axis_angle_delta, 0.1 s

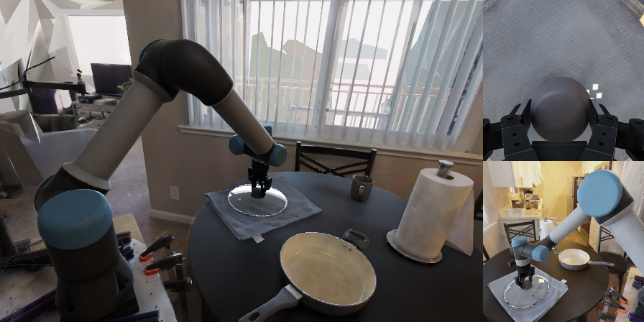R 639 237 64, 0 0 -100, 4 -100 0, 53. Camera 46 -497 613, 51 76 -40, 84 -55 3

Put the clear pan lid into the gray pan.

position: 0.0 -1.0 6.8; rotation: 0.16 -0.99 0.00 0.3; gripper: 1.3
